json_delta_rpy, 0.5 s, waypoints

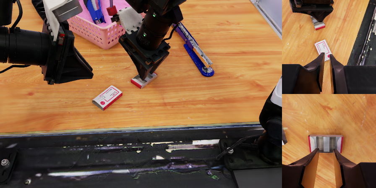R 235 -67 32, 28 28 -92, 70 -72 -1, 28. L 144 60 123, 34 -83 -43, -92 -38 1, 8. Camera -218 -27 437, 68 -4 -74, -6 -100 0

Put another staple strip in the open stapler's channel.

{"right": {"position": {"x": 2.1, "y": 2.2, "z": -14.0}, "rotation": {"roll": -0.2, "pitch": 0.0, "yaw": -0.1}, "grip": 0.31}, "left": {"position": {"x": -1.3, "y": -0.8, "z": 1.6}, "rotation": {"roll": -0.3, "pitch": -0.2, "yaw": -0.3}}}
